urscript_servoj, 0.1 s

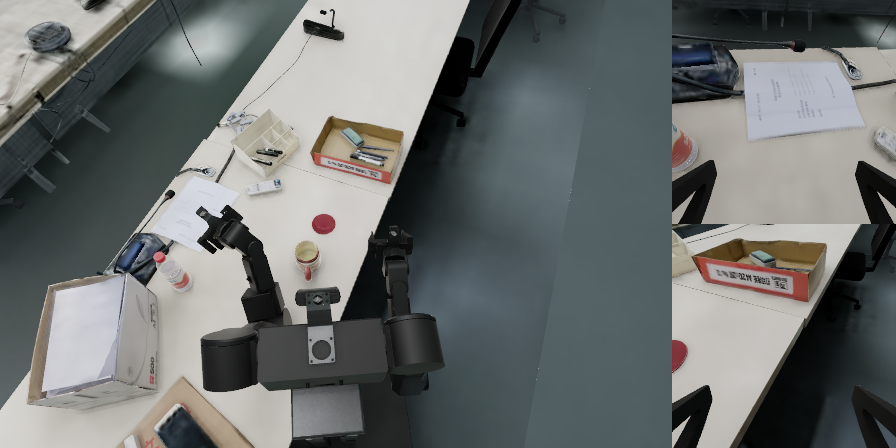R joints 1 4 -2 -112 -6 -1 43, 449 -227 113, 93 1 -36, -1 -100 -3, 99. L joints 27 8 8 107 -36 33 -82, 464 337 215, 56 60 -58, 79 -60 13, 99. Camera -199 -34 1324, 50 -2 -87, -6 -100 -2
servoj([0.0141, 0.0777, -0.0385, -1.9629, -0.1109, -0.0195, 0.7477]) # right
rq_move(1) # right
servoj([0.4725, 0.1315, 0.1411, 1.8680, -0.6310, 0.5765, -1.4262]) # left
rq_move(2) # left

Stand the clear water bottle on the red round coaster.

servoj([0.4836, 0.1162, 0.1890, 1.8639, -0.8343, 0.6307, -1.4487]) # left
